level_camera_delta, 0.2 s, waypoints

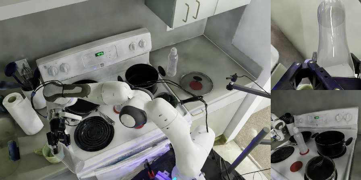R -360 1003 450, 26 27 -93, -39 -85 -36, 65. Camera 1147, 0 76 65, 100 0 0

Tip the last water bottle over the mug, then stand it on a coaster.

R499483488496497499461
